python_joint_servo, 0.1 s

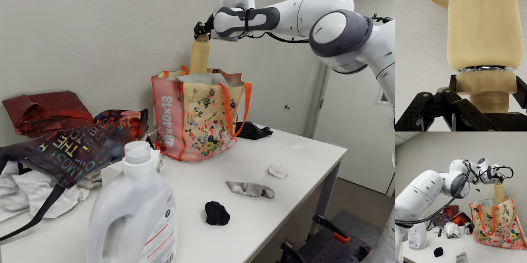R joints -20 40 24 -50 -26 150 10, 915 -121 561, 89 -12 -45, 13 99 0, 69. Camera 31 576 450, 74 -59 -32, -61 -79 6
arm.servo_j([-0.353, 0.706, 0.417, -0.867, -0.446, 2.627, 0.170])
arm.gripper.move(0.069)

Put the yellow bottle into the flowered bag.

arm.servo_j([-0.350, 0.748, 0.402, -0.890, -0.456, 2.672, 0.182])
arm.gripper.move(0.029)
